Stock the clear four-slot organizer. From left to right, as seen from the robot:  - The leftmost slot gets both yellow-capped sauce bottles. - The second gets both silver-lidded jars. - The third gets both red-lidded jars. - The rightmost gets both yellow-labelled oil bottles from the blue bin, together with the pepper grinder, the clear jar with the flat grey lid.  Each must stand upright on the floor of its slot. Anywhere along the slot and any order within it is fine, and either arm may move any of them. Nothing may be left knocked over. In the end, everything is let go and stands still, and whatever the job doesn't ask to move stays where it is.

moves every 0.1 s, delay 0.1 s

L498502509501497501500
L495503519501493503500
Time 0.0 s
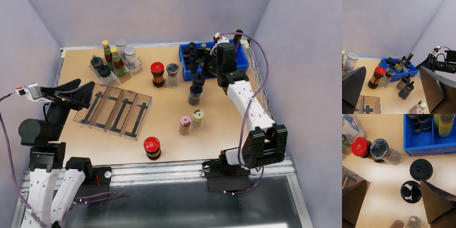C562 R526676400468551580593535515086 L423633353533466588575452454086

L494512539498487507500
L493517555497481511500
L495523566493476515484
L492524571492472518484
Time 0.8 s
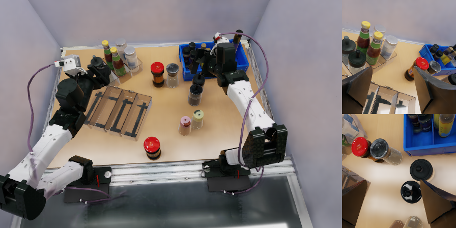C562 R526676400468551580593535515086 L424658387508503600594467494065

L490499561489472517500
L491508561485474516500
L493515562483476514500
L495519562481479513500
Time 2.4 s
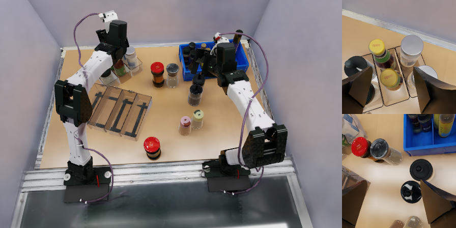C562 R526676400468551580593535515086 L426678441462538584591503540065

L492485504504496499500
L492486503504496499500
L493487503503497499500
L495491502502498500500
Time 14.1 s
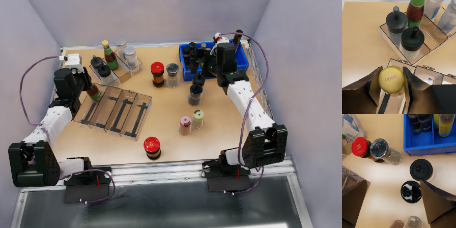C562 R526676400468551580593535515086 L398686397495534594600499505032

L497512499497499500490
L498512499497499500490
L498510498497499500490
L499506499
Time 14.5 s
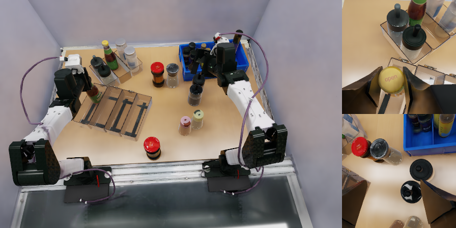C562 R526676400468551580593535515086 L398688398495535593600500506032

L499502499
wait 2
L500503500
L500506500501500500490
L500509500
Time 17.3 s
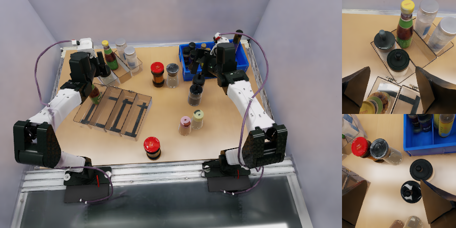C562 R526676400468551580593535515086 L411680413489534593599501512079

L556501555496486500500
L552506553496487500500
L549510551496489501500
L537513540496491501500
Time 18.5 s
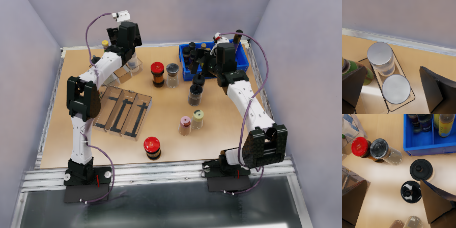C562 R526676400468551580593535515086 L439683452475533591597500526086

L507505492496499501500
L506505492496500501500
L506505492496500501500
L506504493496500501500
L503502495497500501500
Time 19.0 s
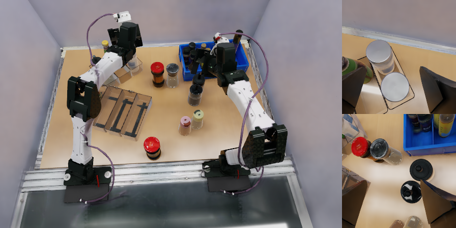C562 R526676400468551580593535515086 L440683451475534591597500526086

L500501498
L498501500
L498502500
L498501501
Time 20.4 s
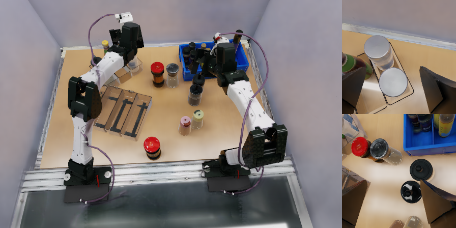C562 R526676400468551580593535515086 L441684450475536590597502526086

hold
L499506501502499499500
L498513501503499498500
L498528501
L497543499
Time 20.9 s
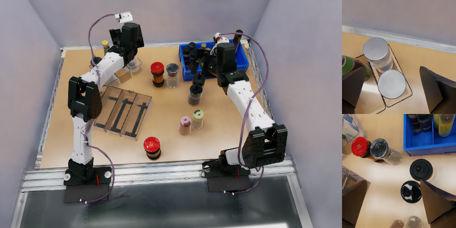C562 R526676400468551580593535515086 L442685451475534591597500526086

L497542499499499500500
L497537501
L497531501
L496530499
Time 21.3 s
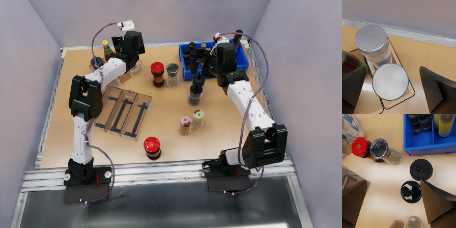C562 R526676400468551580593535515086 L442695451476535591597500526086

L496527499498499501500
L495523499
L495519498
L494516497
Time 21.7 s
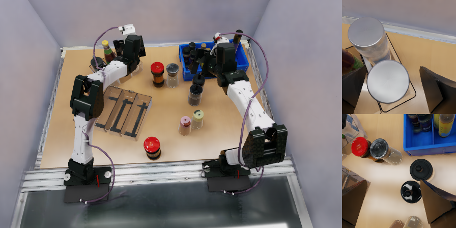C562 R526676400468551580593535515086 L442699451476534591597500526086

L494514497
L494514497
L494514497
L494514497
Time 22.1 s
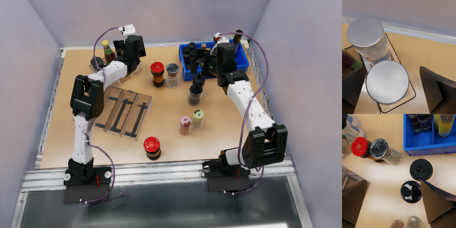C562 R526676400468551580593535515086 L442700451476534591597500526086

L494513497
L495509498
L497505499
hold
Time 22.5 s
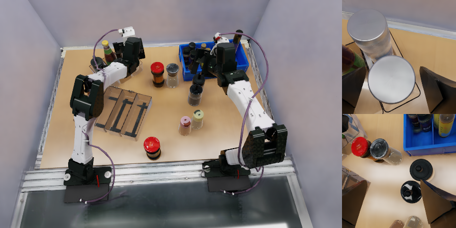C562 R526676400468551580593535515086 L440703450475536590596502527086

hold
hold
hold
R497501495500499499500 L501500500500500500460
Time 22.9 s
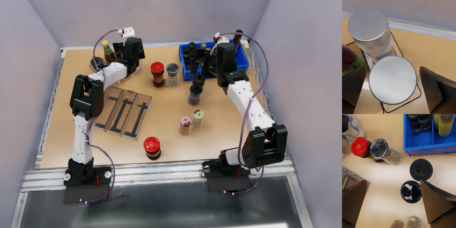C562 R526676400468551580593535515086 L440703450474536590596501527086

R493502490500498499500 L501500500500500500460
R485505479501494497500 L501500500500500500466
R477507467501490496500 L501500499499500500484
R468506455503484494500 L501501499499500500484
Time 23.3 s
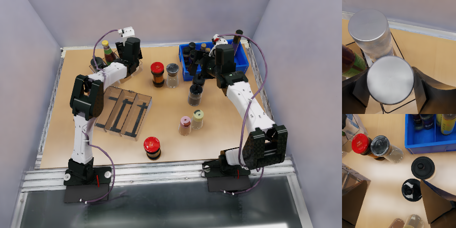C562 R523677397466552578592535517086 L440703450474535590596501527059

R465505449505480493500 L501500499499500500484
R464507447506477491500 L501478502503500499490
R464511446505475490500 L501456505507499498490
R465511448506473490500 L501442503506499498490
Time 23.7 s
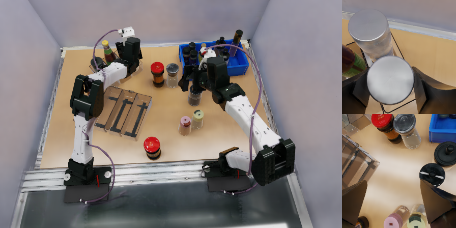C562 R512678382452550572588529538086 L440703450474535590596501527059

R466512448506473490500 L500428502505499498490
R466513449507472490500 L499414503507498497490
R465512448507472490500 L498404502509498497490
R465511449508473491500 L495403494510493496490
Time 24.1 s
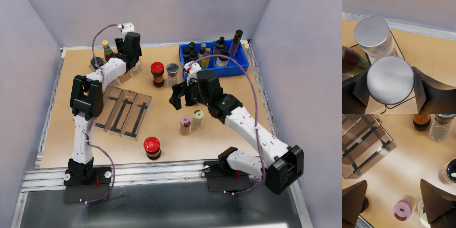C562 R501681366438550560576519562086 L440696450473539588596504527059

R466512450508474491500 L491406485510488496490
R467512450509476493500 L484418464509480496490
R467511452509478494500 L482427445509476496490
R467510453509481495500 L479440424509472496490
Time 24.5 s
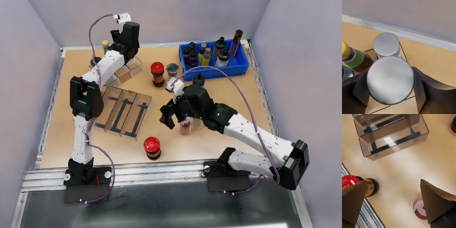C562 R489684348425552542554511583086 L437685448464539585593505537059

R465506456509483497500 L474448411509469497490
R469505464508488499500 L465455408509467498490
R473507471507492499500 L457461411508467499490
R480507480505496499500 L450469419508470500490
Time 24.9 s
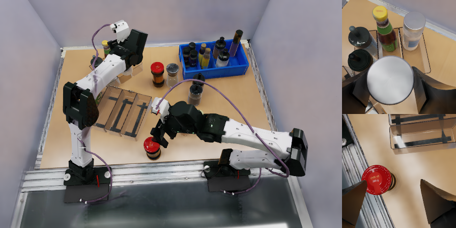C562 R479686331419552528535504594086 L435680425445540574581505558059

R483505485504498500500 L445475424507474501490
R487503491 L448479439507480502490
R490501493502501501500 L454479453508486503490
R492500495 L463478469509490503490
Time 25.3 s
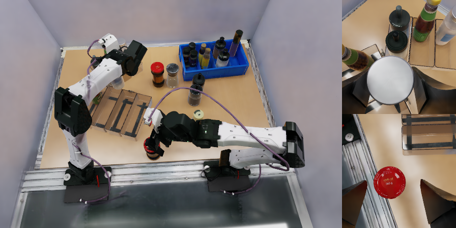C562 R474688325419553526530499596086 L424682404430542559566506575059

R493500496501501502500 L469478478509493503490
R494500498 L475476486509494503490
R495499499 L476475489509495503490
R497500500 L481472493509496503490
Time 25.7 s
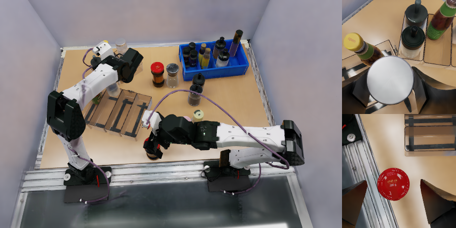C562 R473688324419552526529498596086 L420684399429542556564507576059

R497501500 L484470495510496503490
R498501500 L486468496510497503490
R498501500 L487469496510497503490
R498502500 L487469496509497503490
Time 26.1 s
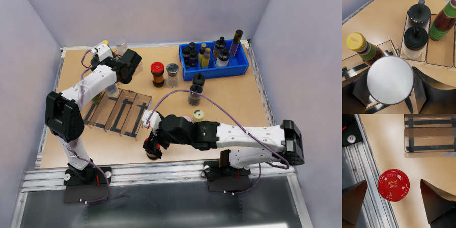C562 R473688324418551526530498596086 L419685398428542556564506577059

R499502500 L487469496509497504490
L487471496508497504490
L489477497506497504490
L492488499503498503490
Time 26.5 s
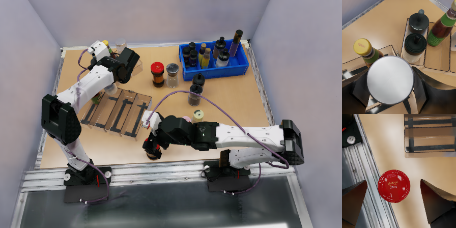C562 R472689324418551527530499595086 L417679397428538558563501578059

L497497500500499503490
L500502500
L502503500
L502503501
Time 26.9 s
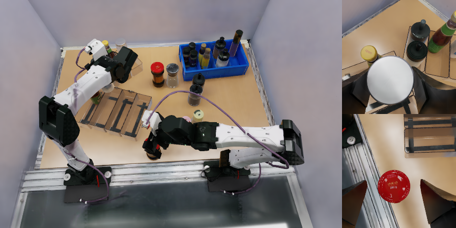C562 R472688324418551527531499595086 L415676397426534557561501579059

L503503501
L503503502
L503503502
L503503502
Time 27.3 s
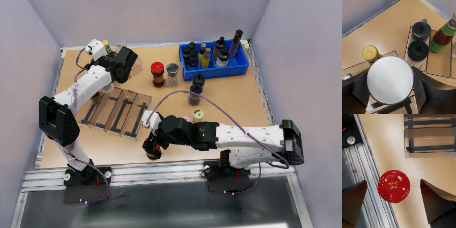C562 R472688324418551527531499595086 L415676397425535557561502579059

L503502502
L502502502
L502500501
L501500501
hold
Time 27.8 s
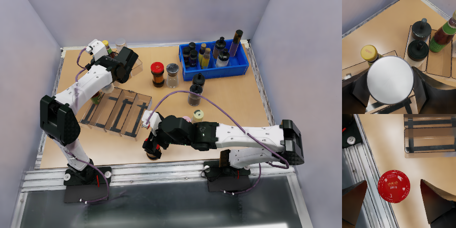C562 R472688324418551527531499595086 L415677397425535557561502579059

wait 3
R494504501 L503508499501501499490
R488508502500499502500 L505515498502501498490
R486520502 L505528498502501498490
R487531502 L503539496
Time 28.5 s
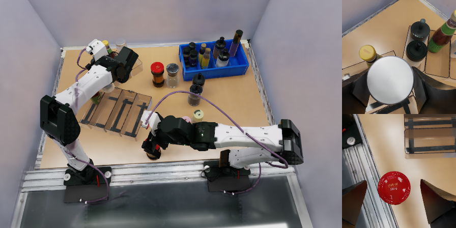C562 R471690324418551527531499595086 L415678397425534557561501579059

R491534501 L503544496
R492530502 L504543498503501497490
R492521502501499504500 L504539499503501497490
R491516502501499504500 L504536500503501497490
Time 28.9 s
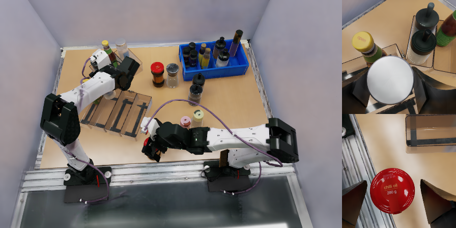C562 R471703324420554527531499595086 L415690396425535557561503579059

R492511502501500503500 L503532498
R493509502 L503528498500501499490
R495507501 L502523498
R497507501 L502520497
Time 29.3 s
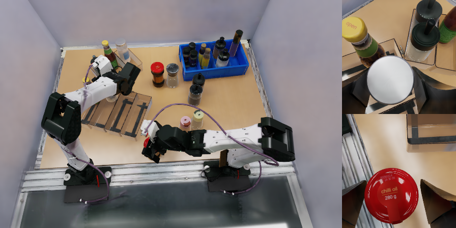C562 R470708324419553527531499595086 L415697396426534557561501579059

R497505501 L501516496
R497502501 L500513496
R497500501 L500511495
R497499501 L500511495
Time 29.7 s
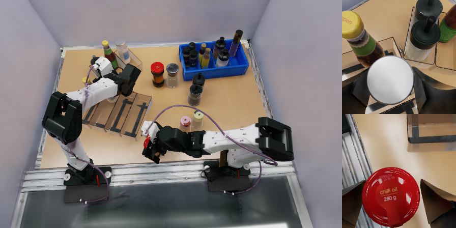C562 R470709324419552527531499595086 L415698397426534558561500579059

R498500500 L500511495
R498500500 L500511495
L500509495
L501505497
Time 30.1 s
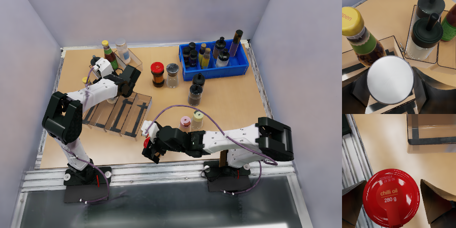C562 R469709324418551527531499595086 L415700396426534557561501579059

L502502499
L502501500
L502500500
hold
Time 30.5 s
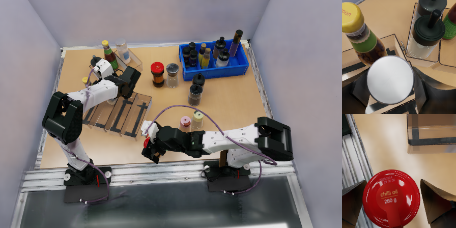C562 R469709324418551527531499595086 L415701395426535557562501579059

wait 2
L500504500
L500507500
L500510500
L500511500
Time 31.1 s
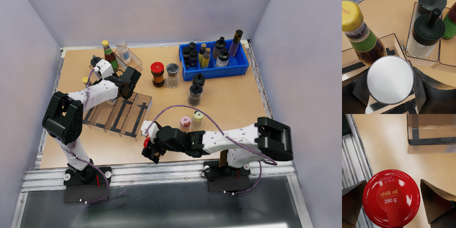C562 R469709324418551527531499595086 L415702395426535558562501579059

L500511500
L501511500
L501510499497500500522
L501511498496501499522
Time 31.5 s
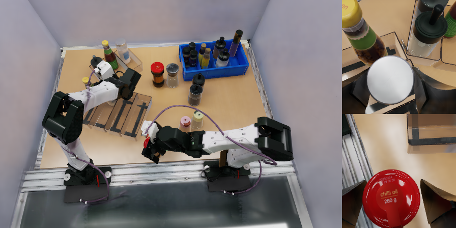C562 R469709324418551527531499595086 L415703395426534558562502578060

L501511498496500499519
L501511498496500499500
R500501500499500499462 L501511498496500499500
R500501500499500499463 L501511498496500499500
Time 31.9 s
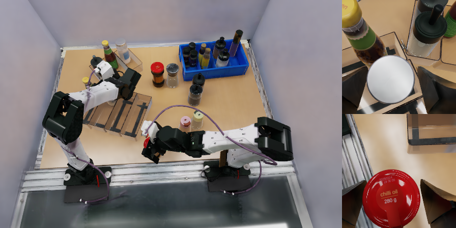C562 R469709324418551527531499595081 L415703395426534558562501578079

R500500500500500499473 L501511498496500499500
R501501502500500499484 L501510498496501499500
R501501501500500499484 L501507498497501499500
R500500501500500499484 L500503498
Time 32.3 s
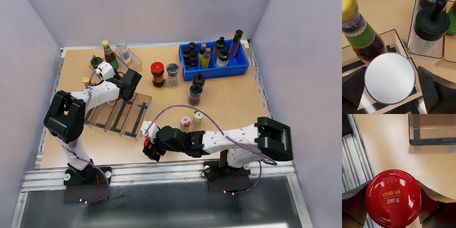C562 R469709324418551526530499595066 L415705395426536557562503578079

L499502498
L499501498
L497490498499500501500
L496478497499499502500
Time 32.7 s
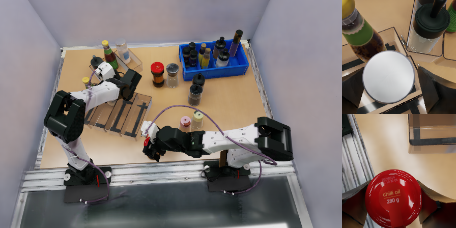C562 R469709324418551526530499595066 L416706395427537557563504578079

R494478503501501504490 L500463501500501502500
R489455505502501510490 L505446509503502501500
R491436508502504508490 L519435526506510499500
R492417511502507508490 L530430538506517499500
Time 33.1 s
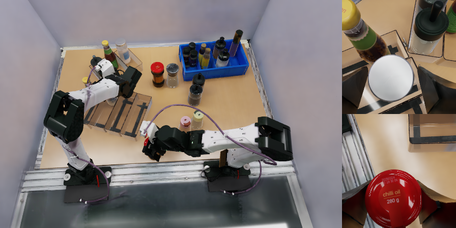C562 R470709324420555525530499596066 L416700395427537557563507577079

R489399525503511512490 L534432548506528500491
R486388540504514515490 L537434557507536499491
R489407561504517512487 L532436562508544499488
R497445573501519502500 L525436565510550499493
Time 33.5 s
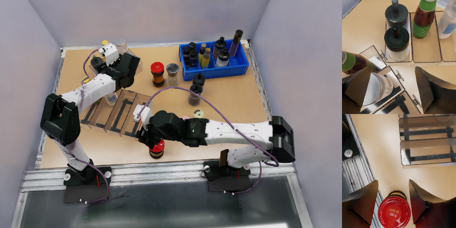C562 R464681331418547533536499593050 L424688407443538573580507560070

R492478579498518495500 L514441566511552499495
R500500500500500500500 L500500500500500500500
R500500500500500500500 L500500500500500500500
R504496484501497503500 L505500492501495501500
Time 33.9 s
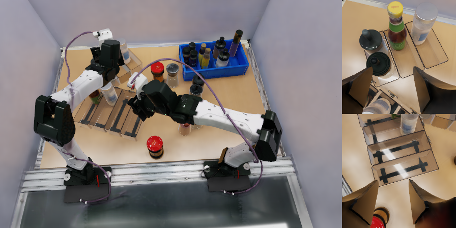C562 R462675349426550545551498586049 L423683419465541584593505536065

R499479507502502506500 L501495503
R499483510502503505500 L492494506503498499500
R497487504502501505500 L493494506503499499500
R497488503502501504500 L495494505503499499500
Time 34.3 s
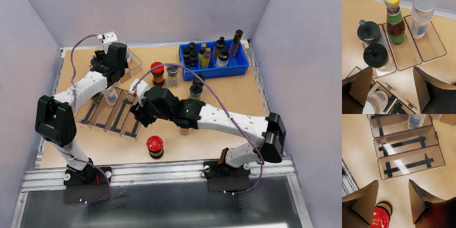C562 R463675346425550543549499587049 L426684417464542584593506537065

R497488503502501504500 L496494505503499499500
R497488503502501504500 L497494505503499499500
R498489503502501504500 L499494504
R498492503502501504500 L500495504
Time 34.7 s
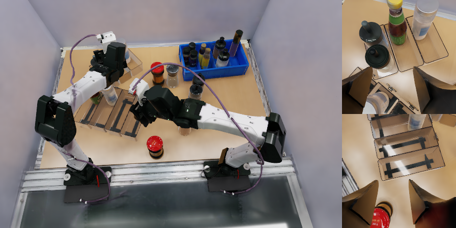C562 R463674347425549543549499587049 L425683417463541583592506538065

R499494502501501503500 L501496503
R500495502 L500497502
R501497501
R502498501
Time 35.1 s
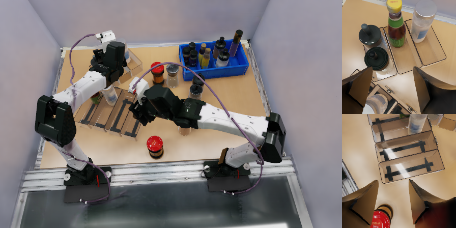C562 R462672347423547544549499587049 L425682418464540584592504538065

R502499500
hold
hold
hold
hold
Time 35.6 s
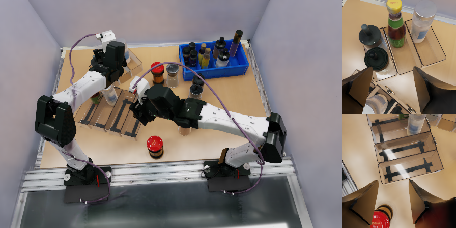C562 R462672347423546544550499587049 L425682418464540584592504538065

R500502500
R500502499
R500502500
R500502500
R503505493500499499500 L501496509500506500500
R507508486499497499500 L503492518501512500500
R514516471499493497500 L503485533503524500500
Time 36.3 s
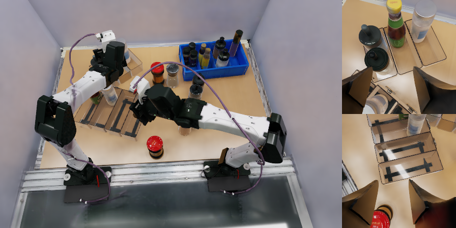C562 R463671347423546545550499587049 L425682418465540585593505536065

R520523459498488496500 L505478546506534500500
R522526451498484494531 L508474554508544498500
R522527451497483493531 L512471556510550497500
R518526458498485493528 L513472555511550496500
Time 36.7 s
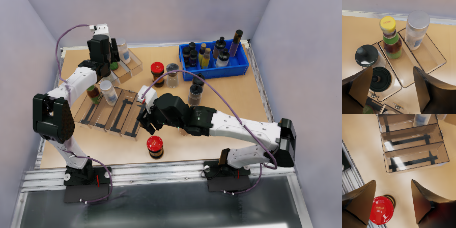C562 R469674338420546539544500590068 L419680430486540591599504513065

R515527464498487492507 L514474553510549496500
R512525472498490492505 L513480546509541496500
R510523477499492493500 L512484538507533497500
R508520481499493494500 L511491524505524498500
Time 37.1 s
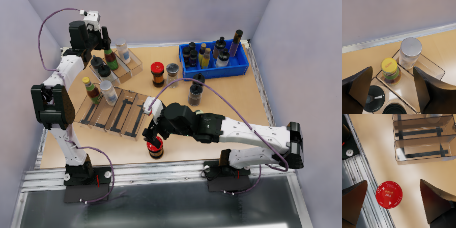C562 R473677330418548532536500593085 L414676447521533592598500478065

R507519483499494494500 L510493517503518498500
R505516488499495494500 L509495510502513498500
R504515490499496494500 L506495508501509499500
R504516492499496494500 L506496504501506499500
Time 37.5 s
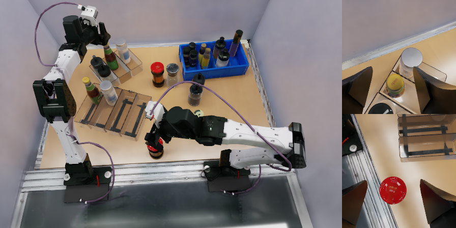C562 R475678327417548529533500594085 L414675454534529590594499465065

R504515492499496494500 L506496502500505499500
R503515492499496495500 L507497500500504499500
R503515492499496495500 L506497501500504499500
R503514493499497495500 L506497501500504499500
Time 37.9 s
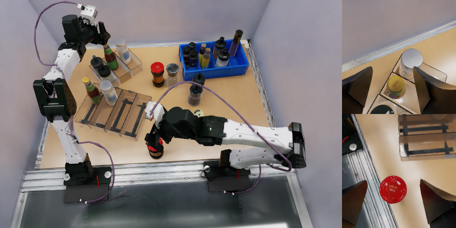C562 R475680327418549529533500594085 L414675454535529589593499463065

R502509495500498496500 L506497501500504499500
R501504498 L505497500
L503498499
hold
